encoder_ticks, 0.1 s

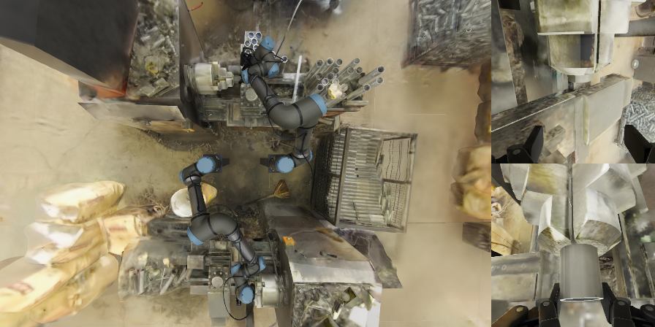R joints -66 -126 -80 -62 126 -60, 638 39 1045, -20 56 -80, 97 -1 -25, 46. L joints 120 -141 -51 -47 59 -63, -935 60 1122, -65 20 -73, -74 3 67, 87. Camera 51 10 2105, -4 -1 -100, 0 -100 1
1302,611,1141,1340,3477,1361,46,3408,439,1469,1517,2723,1334,87

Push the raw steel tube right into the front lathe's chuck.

1322,599,1154,1352,3477,1384,6,3408,439,1469,1517,2723,1334,87
